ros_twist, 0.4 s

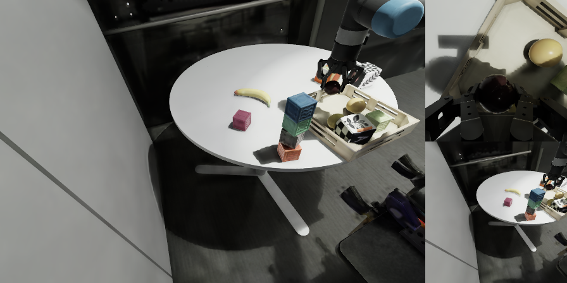R 569 -78 114, -1 1 -100, -85 -53 0, 45. Camera 151 544 533, 66 -23 -71, -42 -90 -9

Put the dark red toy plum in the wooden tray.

twist: {linear: {x: 0.000, y: 0.000, z: -0.058}, angular: {x: 0.00, y: 0.00, z: 0.00}}
gripper: {position: 0.005}
